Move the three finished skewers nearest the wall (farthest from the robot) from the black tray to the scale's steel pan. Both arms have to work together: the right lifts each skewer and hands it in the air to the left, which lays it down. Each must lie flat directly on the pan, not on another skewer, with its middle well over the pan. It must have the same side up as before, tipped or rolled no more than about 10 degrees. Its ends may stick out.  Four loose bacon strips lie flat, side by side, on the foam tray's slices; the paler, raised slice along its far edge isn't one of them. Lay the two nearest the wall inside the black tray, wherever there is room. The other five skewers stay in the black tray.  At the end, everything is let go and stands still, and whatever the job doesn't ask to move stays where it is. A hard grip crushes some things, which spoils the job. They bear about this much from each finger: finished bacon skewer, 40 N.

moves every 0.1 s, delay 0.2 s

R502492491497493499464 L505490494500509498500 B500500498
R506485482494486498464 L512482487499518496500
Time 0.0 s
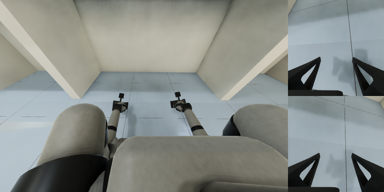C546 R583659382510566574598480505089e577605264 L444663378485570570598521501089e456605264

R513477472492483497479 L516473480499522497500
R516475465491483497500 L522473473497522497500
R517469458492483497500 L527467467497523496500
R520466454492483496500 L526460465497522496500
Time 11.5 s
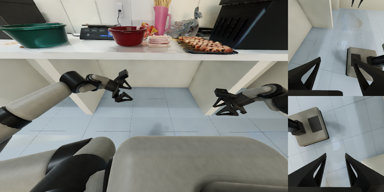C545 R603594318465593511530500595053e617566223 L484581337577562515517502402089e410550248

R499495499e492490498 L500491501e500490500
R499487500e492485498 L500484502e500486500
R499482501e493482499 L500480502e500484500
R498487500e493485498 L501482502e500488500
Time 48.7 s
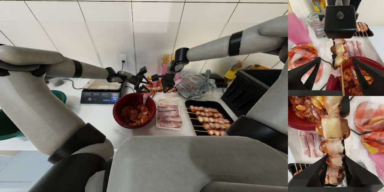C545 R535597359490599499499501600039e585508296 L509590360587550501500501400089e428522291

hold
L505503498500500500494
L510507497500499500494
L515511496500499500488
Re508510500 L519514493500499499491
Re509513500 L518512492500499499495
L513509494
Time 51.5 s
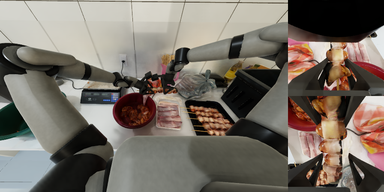C545 R535597360489599500499500600075e589512296 L516596358586550503503501400045e431523294

R550496497e533507477 L458488498
R558499494500502501500e538511471 L449484500
R562504490500503502500 L443484500
R564512483499504502500 L439485504501491499500
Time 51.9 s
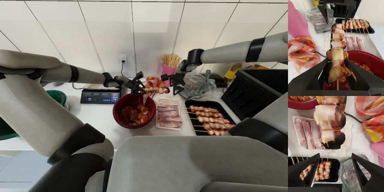C545 R553596360491600500500500600089e599514289 L500596357586551503503499400045e424524288

R559511481500503502500 L437485510502481499500
R558511481500503502494 L440485513502477499500
R557511481500503502494 L442486515502477499500
R557511482501503502488 L442487520503477499500
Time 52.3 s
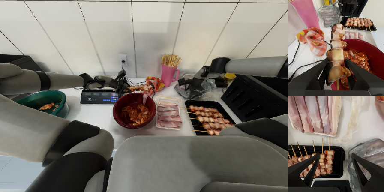C545 R581603353491600500505501600088e613522274 L474594359584551517521499402045e413525274

R555511482501503502488 L444487523503478499500
R548514486502503503488e507584457 L442490527503477500500
R550520487502504503488e498560467 L440491531503477501500e496510491
R546531484498506502488 L442494530502477500500e496518493
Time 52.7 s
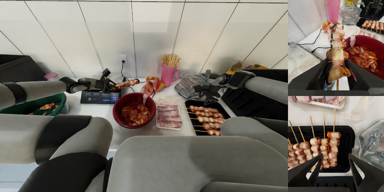C545 R604608346492600500508500600070e623542258 L450593365574551544552499414045e408529263

R529535484497503503494 L442497529502477499500
R518523492 L441501528501477499500
R515515497 L440509524498476500500
R507508498e501493502 L443511522497477500500
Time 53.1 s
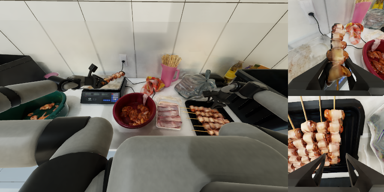C545 R620618342489599501512500599056e622557250 L425590378555548568577502436044e407534262

R502503498 L447506523499478500500
L454503521500477501500
L462502519500477501500
L473500514500478501500
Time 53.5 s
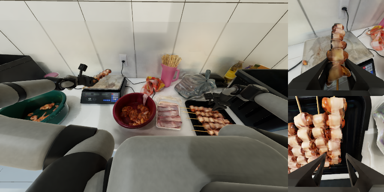C545 R623621341489599501513500599056e622556250 L401594387529550582594500467044e409534269

L478499511500478501500
L491498506500488500500
L499497504
L500497502
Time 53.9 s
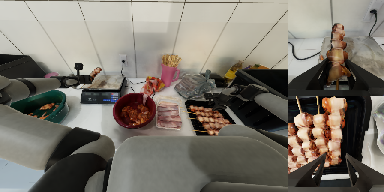C545 R623621341489599501513500599056e623556250 L390594392502549587600500497044e412534274

L499496502
L500495502
L500494502
L501496502
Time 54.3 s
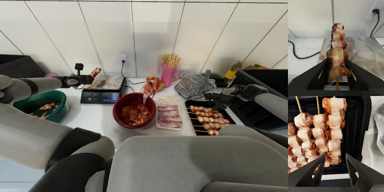C545 R623621341489599501513500599056e623556250 L390595392501550587600500498044e412534275

L500496501
L500497501
L500498500
hold
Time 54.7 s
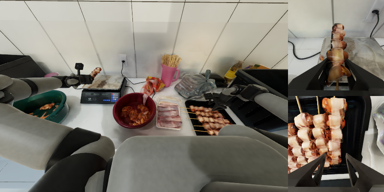C545 R623621341489599501513500599056e623556250 L390594393501549587600500498044e412534275

L500498500
hold
L500498501
L500498501
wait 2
L500499500500500500504
R502502500 L500501500
R503504499 L499504499
R503506498 L499506499
R502508497 L498508498500498500500
R503509497 L499509498
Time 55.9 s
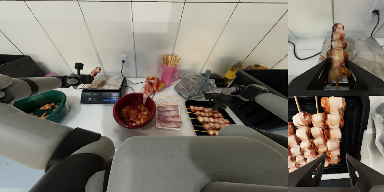C545 R623621342489599502512499599056e623556250 L389594393501550587600501499044e412534275

R503507497 L499507499
R502507498 L499507499
R501508499 L498506499500498499500
R501508498 L499506499
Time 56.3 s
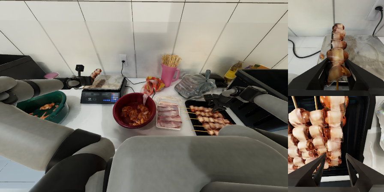C545 R624624341489599502512499599056e623555251 L389598392500550587600501500044e412535275

R501505500 L499506499
R501505500 L498506499
R501505499 L498506500
R501507500e501489507 L499507500
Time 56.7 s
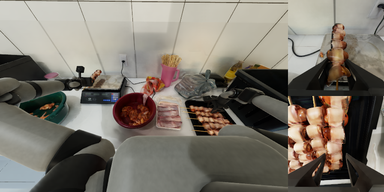C545 R624628341489599502512500599056e623554252 L389600392499550586600500501044e413536276

R501509500e501485510 L500507500
R501510497 L500506500
R501513494497501499500 L500506499
R501514495497501500500 L501507500
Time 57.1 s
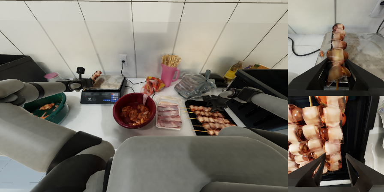C545 R624628343489599503512498599056e623550255 L388602392498550586600500502044e413537277

R502512495e499478516 L501506500
R503506496e499484510 L501504500
R502501496
R501500498
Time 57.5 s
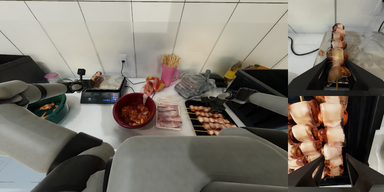C545 R624632343489599502513499599056e623544259 L388605392498551586600501502044e413539277

R501500498
R501500498
R501500498
R501500498
